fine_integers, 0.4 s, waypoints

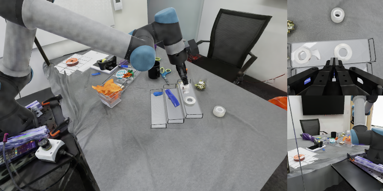R 716 -375 190, 23 -27 -94, -64 -76 6, 1. Camera 264 -727 611, 40 62 -67, 81 -58 -6
71581,-37463,18982,27572,-9903,4585,109

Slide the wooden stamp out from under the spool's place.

66961,-21419,16096,29947,-2971,2523,0
